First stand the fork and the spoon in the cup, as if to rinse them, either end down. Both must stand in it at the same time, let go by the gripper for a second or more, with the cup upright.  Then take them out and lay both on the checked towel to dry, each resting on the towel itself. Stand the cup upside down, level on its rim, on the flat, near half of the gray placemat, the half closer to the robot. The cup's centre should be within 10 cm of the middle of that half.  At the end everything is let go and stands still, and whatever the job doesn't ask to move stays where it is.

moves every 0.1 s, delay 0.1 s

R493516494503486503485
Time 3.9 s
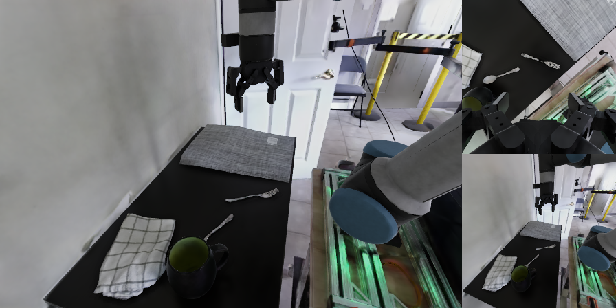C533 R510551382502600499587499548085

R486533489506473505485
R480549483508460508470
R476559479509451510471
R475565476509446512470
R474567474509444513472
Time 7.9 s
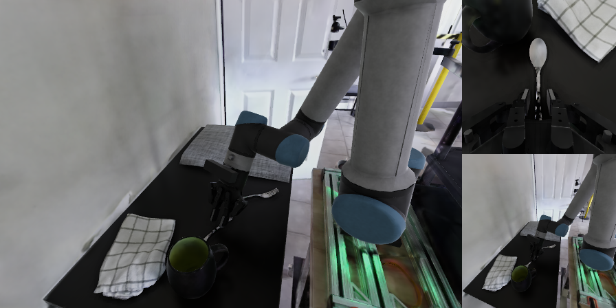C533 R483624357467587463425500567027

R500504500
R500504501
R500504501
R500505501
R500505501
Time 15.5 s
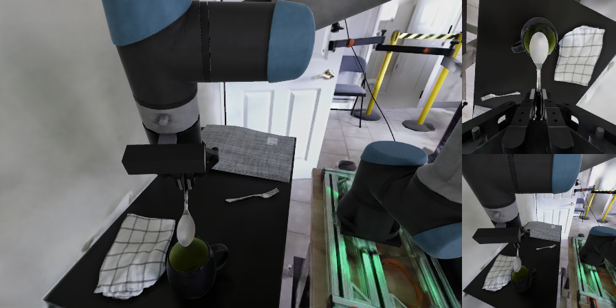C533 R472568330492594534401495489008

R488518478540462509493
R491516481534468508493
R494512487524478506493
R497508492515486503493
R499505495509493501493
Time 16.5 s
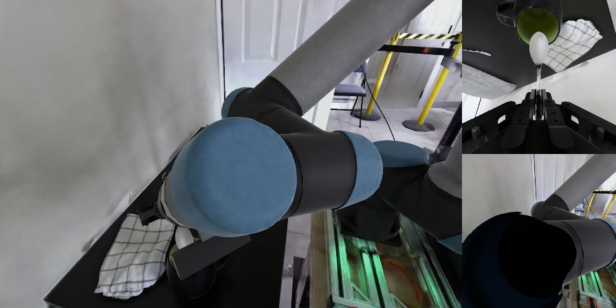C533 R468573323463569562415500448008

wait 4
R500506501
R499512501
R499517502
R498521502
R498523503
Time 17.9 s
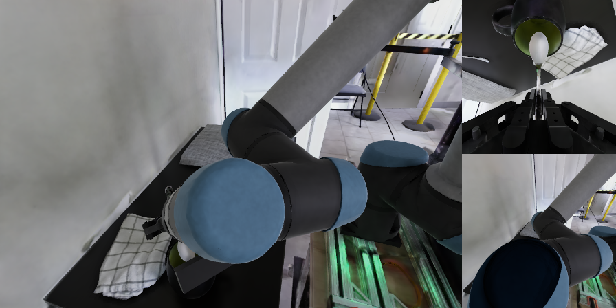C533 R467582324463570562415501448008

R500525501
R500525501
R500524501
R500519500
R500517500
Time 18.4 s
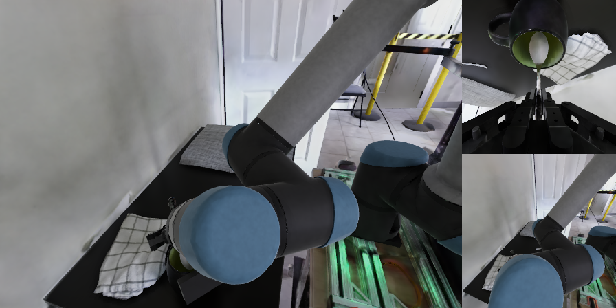C533 R467589324463570562414501448008

R500516499
R501515499
R501515498
R501514498
R501513498
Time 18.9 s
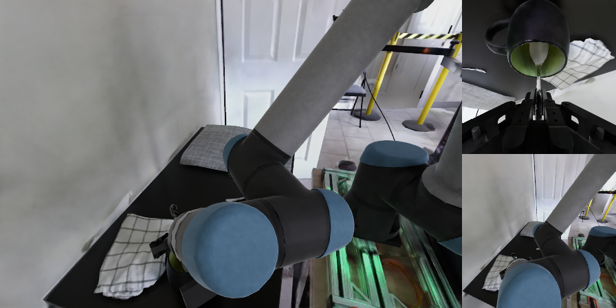C533 R467594324464570562414501448008

R501512498
R501511498
R501510498
R501509498
R501508499
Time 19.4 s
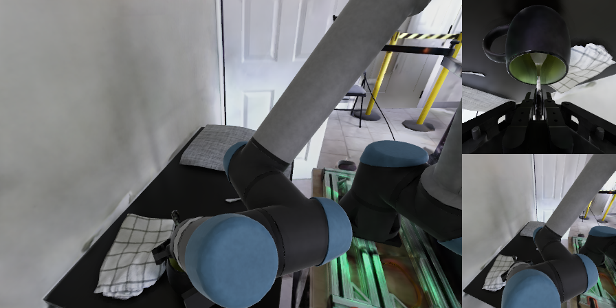C533 R468598324464570562414501448008

R500507499
R500505499
R500505499
R501504499
R501504498
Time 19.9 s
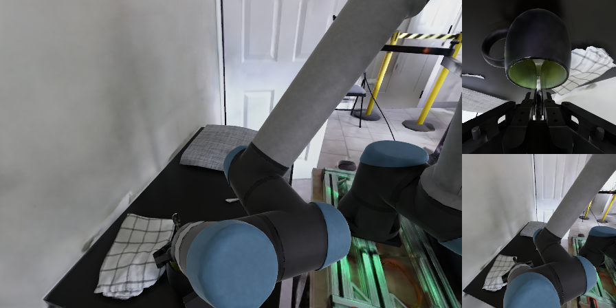C533 R468599323464570562414501448008

R501504498
R501504498
R501504499
R500504499
R500504499
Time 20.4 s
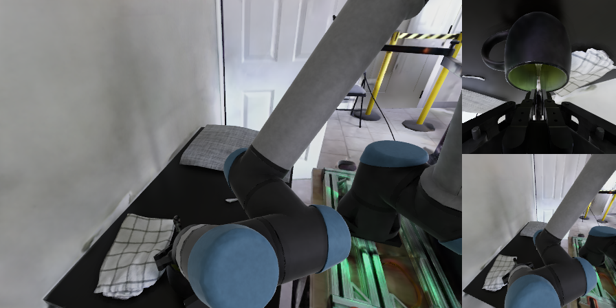C533 R468601323464570561414501448008

R500504499
R501504499
R501504499
R501504499
R501503499
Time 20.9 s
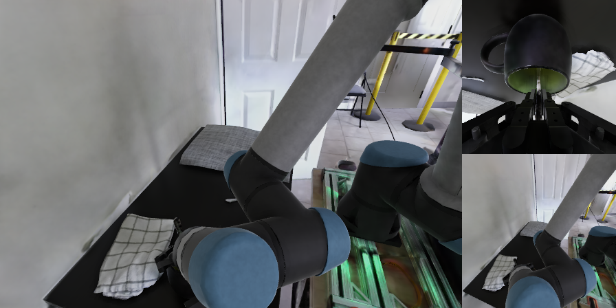C533 R468602323464570561414501448008

R500502499
hold
hold
hold
hold
R500500500500500500514
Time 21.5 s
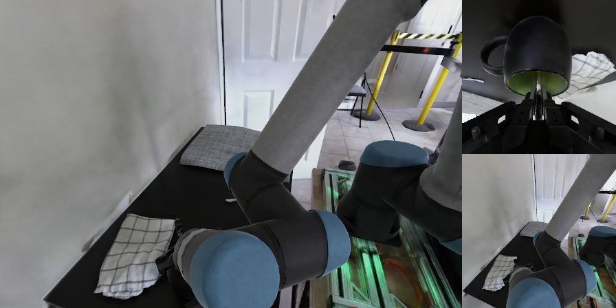C533 R468603323463570561414501448008

R500500500500500500512
R500500500500500500512
R500500500500500500512
hold
hold
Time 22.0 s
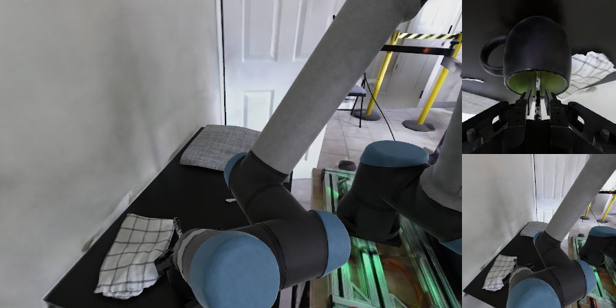C533 R468603323463570561414500448020

hold
hold
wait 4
R506484491
R512468482
R521468495492491494500
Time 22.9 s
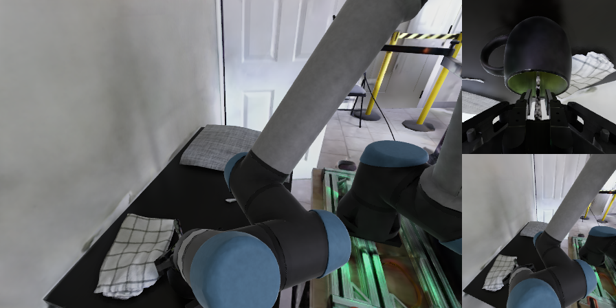C533 R469602322464570562414501448020

R528472511485482489500
R532489536477473481500
R535505555472466476500
R535516568471462472505
R536523575470460469505
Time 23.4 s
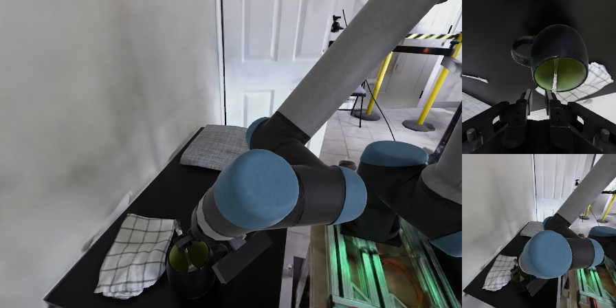C533 R476597326466582546423504436020

R536526578473460467506
R537527580474460465506
R537528582478460462500
R538528583480460460500
R538527584484460458500
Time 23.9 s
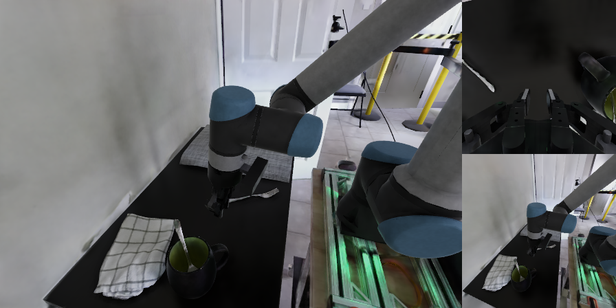C533 R488606352492599509461505408026

R538527585488460457500
R538530585492461456500
R537533584495461457500
R528535566497470466500
R519537548498478476500
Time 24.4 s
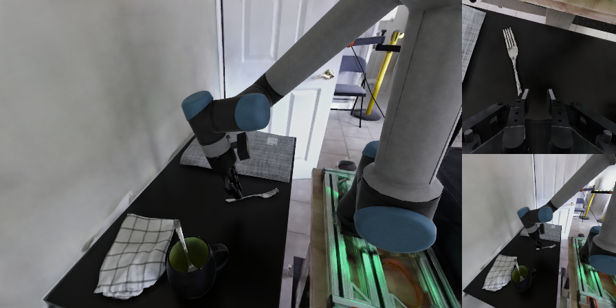C533 R499615377535594504502503400026

R511528529499487486500
R505519516499493492500
R502511508500497496500
R500505505
R499502503
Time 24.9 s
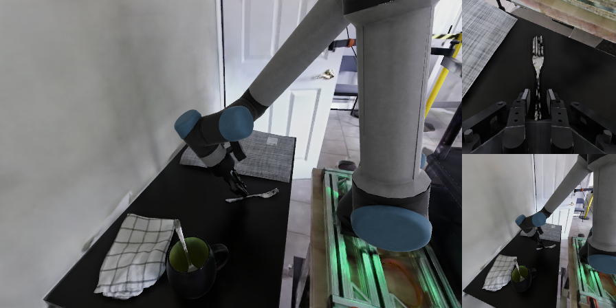C533 R503623386549587509517500402026

R499500502
R499500502
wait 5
R500500499
R500501499
R500502499
R501503498
R501504498
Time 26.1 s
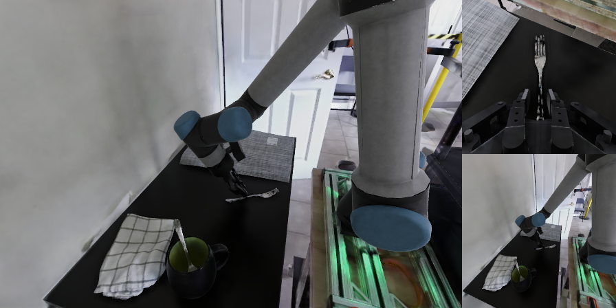C533 R503624387549587509518500402026

R502505498
R502504498
R502505498
R501505498
R501505498
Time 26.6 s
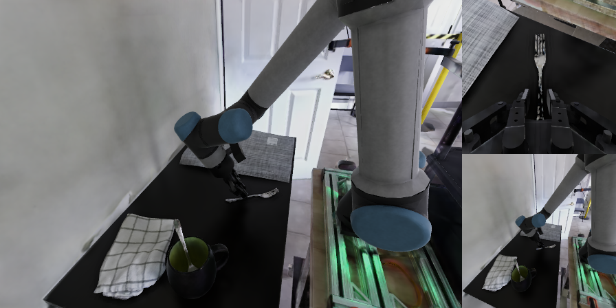C533 R503624387549587509518500402026

R501505498
R501505498
R502505498
R502505498
R502505498
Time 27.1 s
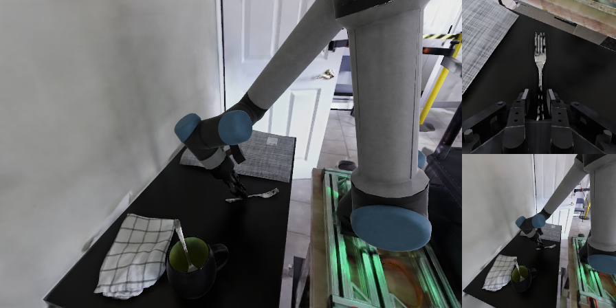C533 R503626387549587509518500402026

R501505498
R501505498
R501505498
R501505498
R501505498
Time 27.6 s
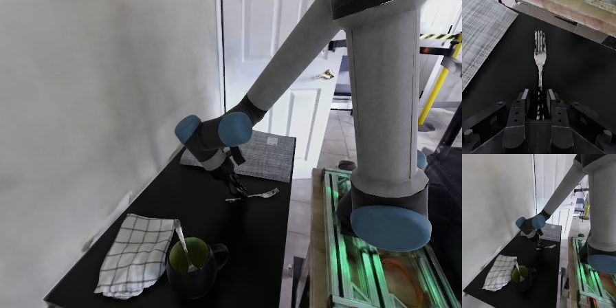C533 R503627387549587509518500402026

R502505498
R502505498
R502504498
R502504498
R501504498
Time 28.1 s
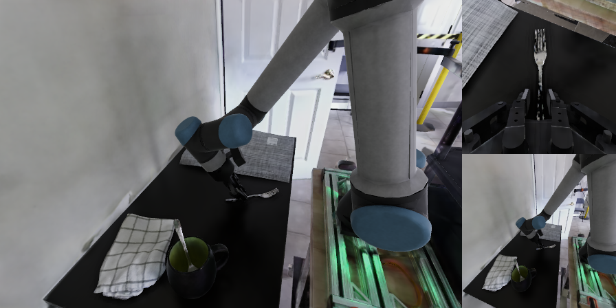C533 R503628387549587509518500402026

R501504498
R501504498
R501504498
R501504498
R502504498
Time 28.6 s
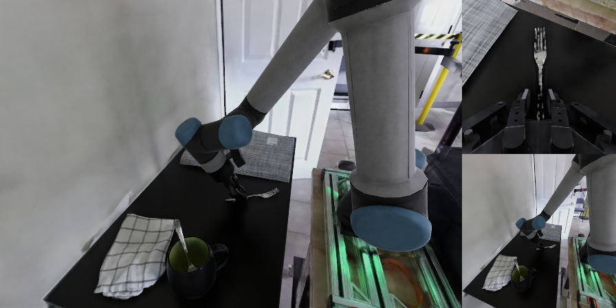C533 R503628387549587509518500402026

R502504498
R500500500
hold
R500499500
hold
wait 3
